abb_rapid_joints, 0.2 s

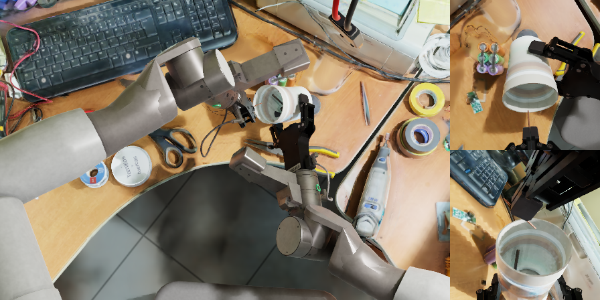R joints 28 26 -76 -89 9 35 -45, 513 -40 84, 96 13 -24, 27 -58 77, 64. L joints -86 28 98 -83 -68 59 -20, 493 40 141, 14 -31 -94, -90 -43 0, 0. Camera 115 57 1264, 26 2 -97, 7 -100 0
T_ROB_R: MoveAbsJ [28.2,26.1,-76.0,-88.9,9.5,35.2,-44.6], vmax, fine, tool0;
T_ROB_R: g_MoveTo 64.4;
T_ROB_L: MoveAbsJ [-86.0,28.4,97.6,-83.4,-67.6,58.8,-20.2], vmax, fine, tool0;
T_ROB_L: g_MoveTo 0.4;

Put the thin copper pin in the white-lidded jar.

T_ROB_R: g_MoveTo 23.7;
T_ROB_L: MoveAbsJ [-86.0,28.3,97.4,-83.4,-67.7,58.9,-20.0], vmax, fine, tool0;
T_ROB_L: g_MoveTo 0.0;
